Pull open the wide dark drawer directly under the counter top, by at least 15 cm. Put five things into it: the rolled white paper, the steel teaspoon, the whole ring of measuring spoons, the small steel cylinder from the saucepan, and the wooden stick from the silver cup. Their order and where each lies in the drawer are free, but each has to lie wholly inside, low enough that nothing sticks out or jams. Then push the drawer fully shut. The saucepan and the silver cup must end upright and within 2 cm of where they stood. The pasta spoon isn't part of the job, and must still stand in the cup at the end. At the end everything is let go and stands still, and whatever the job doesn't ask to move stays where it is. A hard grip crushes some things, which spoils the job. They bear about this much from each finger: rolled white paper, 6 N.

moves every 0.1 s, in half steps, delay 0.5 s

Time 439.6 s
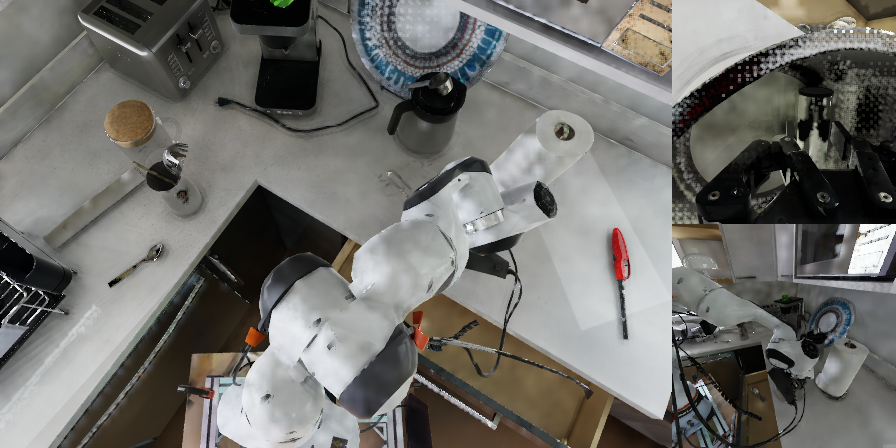C570 R559751330460591504409460511038e500632265

R499498499500500500469
hold
hold
hold
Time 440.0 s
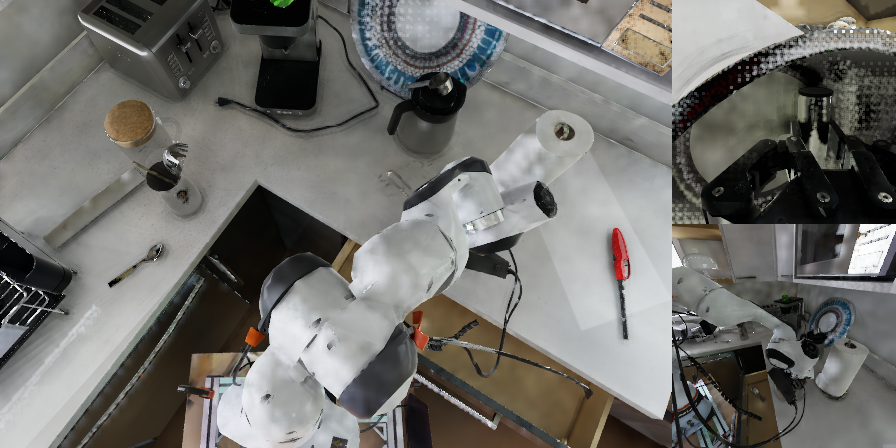C570 R559751330460591504409460511031e500632265

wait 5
R504490498
R510482498
R514476496
R517472496
R513478498
R510484498
R505490497
R504492498
R503492497497496503490
R503492497497496503490
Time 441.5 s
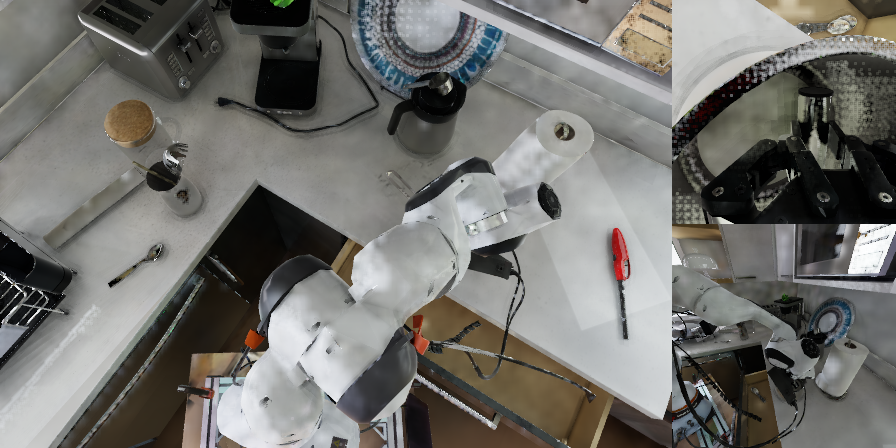C570 R560749330461592506409460511031e500632264

R505494497
R508498497
R508502497
R505506497
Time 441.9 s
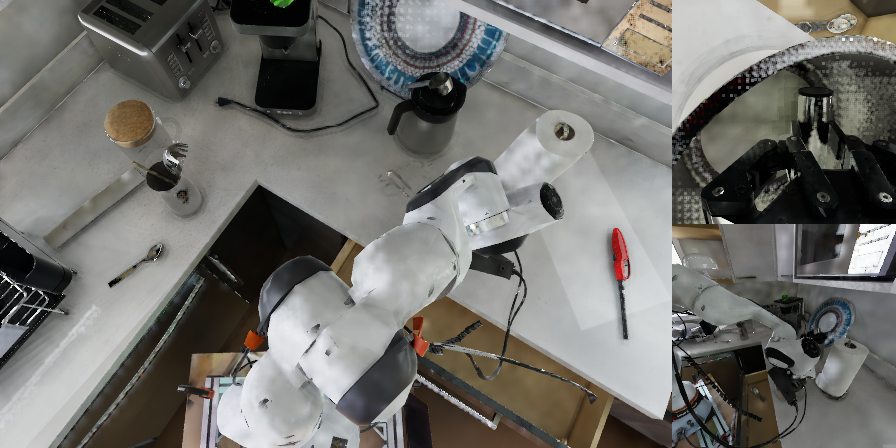C570 R560748330460591506409460511031e500631263

R503508500
R501506501
R500504503
hold
